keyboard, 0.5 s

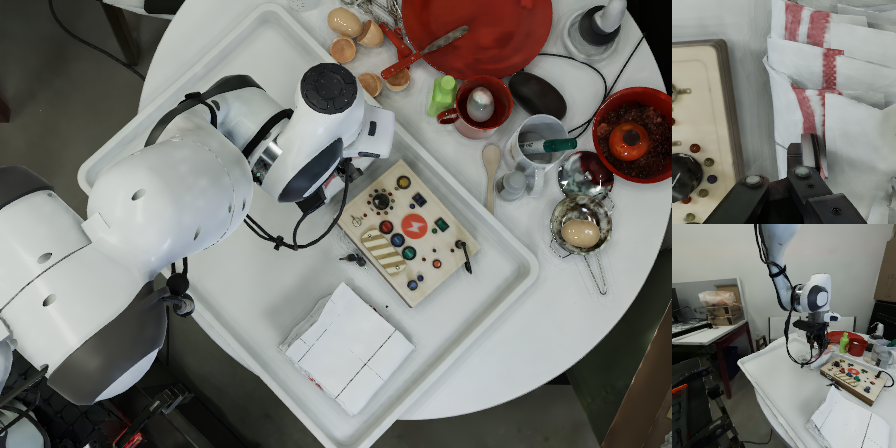R -6 1247 319, -1 100 0, -59 0 81, 47. Camera 1312, 0 99 17, 100 0 0

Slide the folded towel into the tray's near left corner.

> d3 r63 s37 z31
